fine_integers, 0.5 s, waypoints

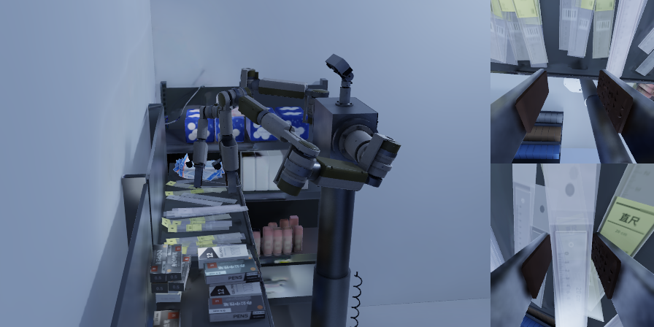R 561 -77 29, 12 41 -90, -10 -90 -42, 39. L 450 243 153, -7 -3 -100, 8 -100 2, 50. Camera 566 1774 793, -10 -93 -34, -99 11 0
56091,-7732,2937,-27034,1662,-1344,3908,45049,24258,15332,31129,1239,-1057,5021

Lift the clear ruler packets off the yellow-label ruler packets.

55194,-4234,3481,-26591,1636,-1406,3476,44976,24045,15080,31123,1145,-1078,4912
